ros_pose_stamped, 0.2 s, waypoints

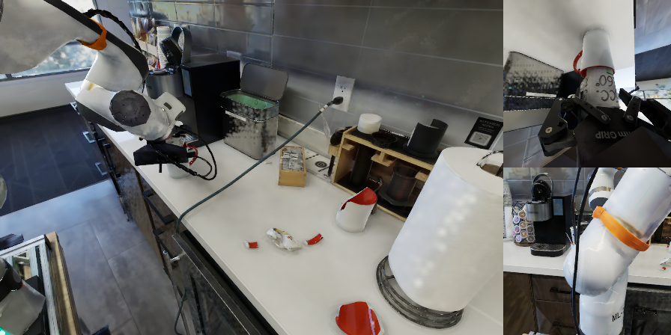R 502 186 161, 43 69 -58, -85 52 -1, 88. Camera 253 -557 534, 52 65 -56, 79 -62 1
pose: {position: {x: 0.5017, y: 0.1857, z: 0.1611}, orientation: {x: -0.435, y: 0.775, z: 0.221, w: 0.401}}
gripper: {position: 0.0876}

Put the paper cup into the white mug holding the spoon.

pose: {position: {x: 0.4794, y: 0.1518, z: 0.1924}, orientation: {x: -0.434, y: 0.773, z: 0.227, w: 0.402}}
gripper: {position: 0.0874}
